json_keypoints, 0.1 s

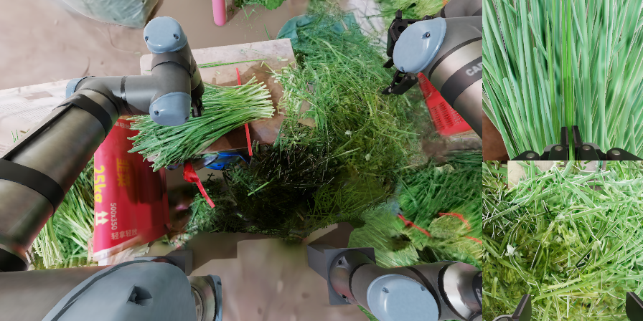R 577 -393 181, 0 0 -100, 97 -23 0, 87. L 549 168 82, 1 -6 -100, 99 10 0, 7. Camera 222 60 738, 22 -3 -98, -3 -100 2
{"right": {"points": [577.0, -393.5, 300.6, 525.2, -380.7, 180.5, 629.6, -405.9, 180.7]}, "left": {"points": [547.9, 175.0, 201.5, 562.4, 169.1, 81.8, 535.8, 166.4, 81.7]}}

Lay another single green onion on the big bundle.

{"right": {"points": [577.0, -393.5, 300.6, 525.0, -380.7, 180.4, 629.7, -405.9, 180.7]}, "left": {"points": [547.4, 175.3, 199.4, 561.7, 169.2, 79.6, 535.0, 166.4, 79.6]}}
